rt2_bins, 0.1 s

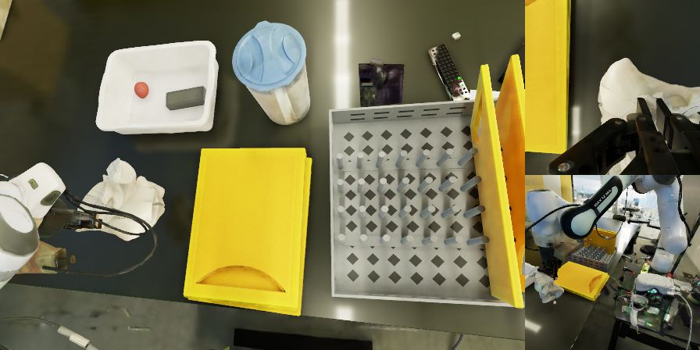R 513 344 264, 1 1 -100, -8 100 1, 12. Camera 453 -195 906, 25 24 -94, 6 -97 -24

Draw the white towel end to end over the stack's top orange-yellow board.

0 140 146 125 128 128 128 255
